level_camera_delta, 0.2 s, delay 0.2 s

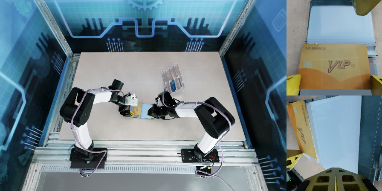R 26 929 394, -69 72 10, 71 69 -12, 0. L -73 932 443, 66 75 -5, -9 1 -100, 81. Camera 953, -1 87 50, 100 1 0

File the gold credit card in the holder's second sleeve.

R503503502500501497500 L499500497500501500489
